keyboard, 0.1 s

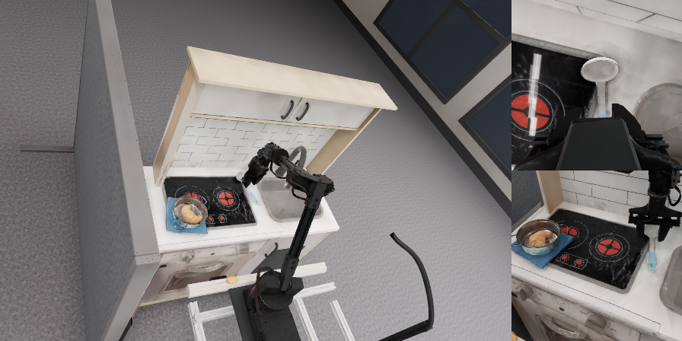R 347 800 741, 1 100 0, 82 0 57, 29. Camera 847, 31 67 67, 91 -42 0

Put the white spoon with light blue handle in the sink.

> x1
